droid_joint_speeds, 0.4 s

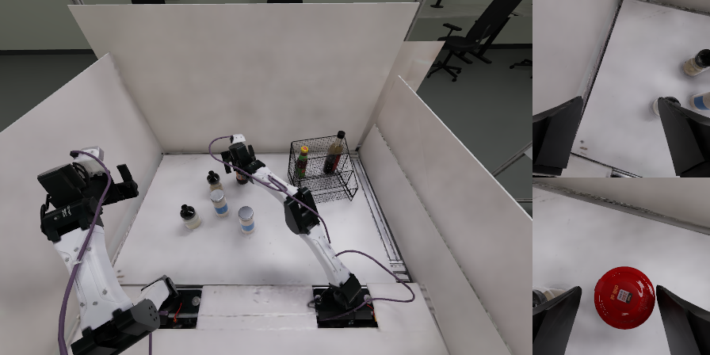R joints 40 147 137 -17 18 9, 555 96 134, 83 29 -48, 32 -95 0, 90. L joints 33 59 80 -49 15 8, 258 426 338, 86 24 -46, 27 -96 0, 92. Camera -126 -36 850, 63 0 -77, -1 -100 -1

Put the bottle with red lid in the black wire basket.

[0.00, -0.02, -0.04, 0.04, 0.01, 0.00, 0.00, 0.00, 0.00, 0.00, 0.00, 0.00, 0.00, 0.00]
